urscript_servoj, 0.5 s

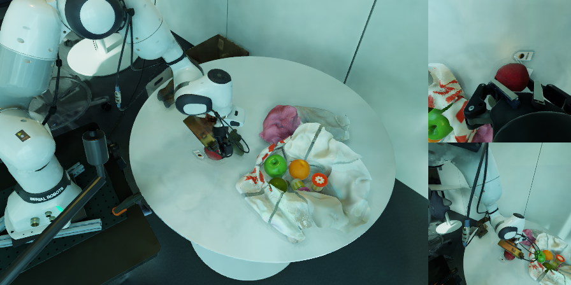R joints 23 38 -20 -123 31 157 -29, 545 -1 27, 0 0 -100, -12 99 0, 77. Camera 172 -672 999, 30 56 -77, 88 -47 0
servoj([0.4002, 0.6574, -0.3478, -2.1526, 0.5434, 2.7342, -0.5086])
rq_move(33)

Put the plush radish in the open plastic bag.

servoj([0.4377, 0.5738, -0.4372, -2.1553, 0.5007, 2.6436, -0.4225])
rq_move(150)
